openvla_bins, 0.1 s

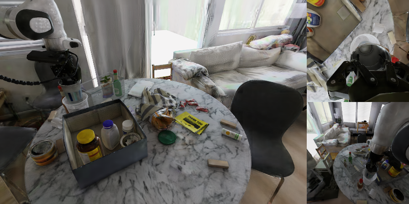R -389 -79 710, 0 83 56, -96 -16 22, 56. Camera 551, 0 -82 -57

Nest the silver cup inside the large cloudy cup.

128 135 133 127 128 129 255
